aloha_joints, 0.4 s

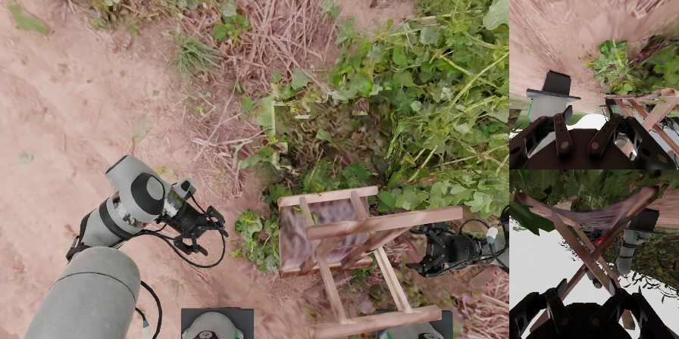R joints -24 40 -14 -138 58 68 -9, 295 -242 273, 4 98 21, -99 7 -11, 90. L joints 6 23 9 -131 -25 96 -9, 295 277 220, -63 -57 -53, 66 -75 1, 76. Camera 487 145 1055, 3 3 -100, -1 -100 -3
[0.100, 0.398, 0.164, -2.286, -0.434, 1.674, -0.153, 0.85, -0.412, 0.700, -0.241, -2.407, 1.011, 1.190, -0.161, 1.00]

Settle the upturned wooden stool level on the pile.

done
